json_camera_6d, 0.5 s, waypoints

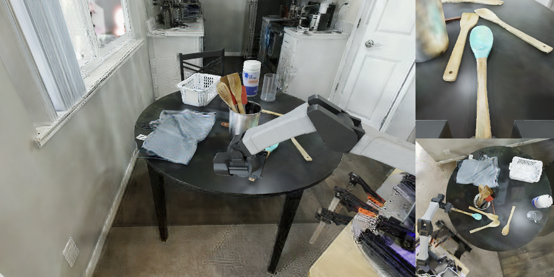R 181 123 844, 46 -3 89, 86 28 -43, 19. Camera 601, 1 -83 -56
{"arm": {"position": [0.181, 0.123, 0.844], "rotation": [0.232, -0.961, -0.151, 0.859, 0.275, -0.431], "gripper": 0.019}}

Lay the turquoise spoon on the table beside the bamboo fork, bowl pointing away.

{"arm": {"position": [0.178, 0.125, 0.846], "rotation": [0.236, -0.959, -0.156, 0.862, 0.281, -0.423], "gripper": 0.018}}
